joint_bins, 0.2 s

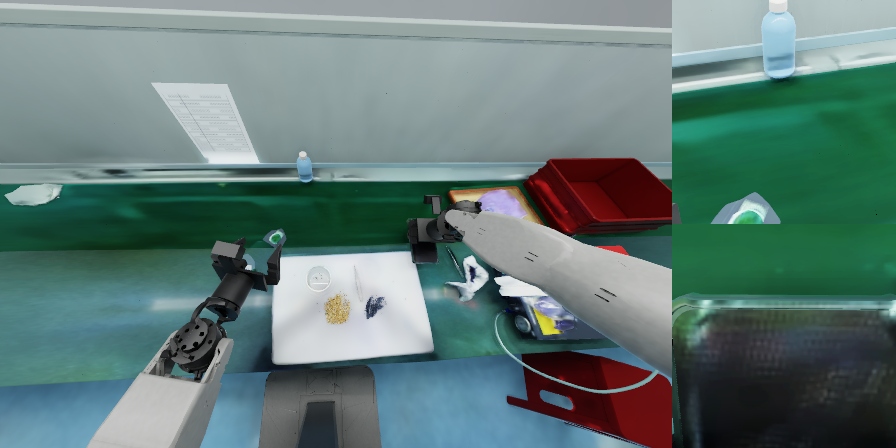R joints -33 -44 64 68 -90 -39 -30, 601 -341 53, 27 -4 -96, -4 -100 3, 81. L joints -18 5 -9 -98 0 7 3, 522 123 174, 93 -22 -31, -23 -97 0, 89. Torso joints -95. Base. Camera 344 -34 609, 47 -5 -88, -3 -100 4

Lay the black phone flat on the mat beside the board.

139 128 122 159 137 170 107 185 137 124 123 149 124 116 125 253 128 128 128 128
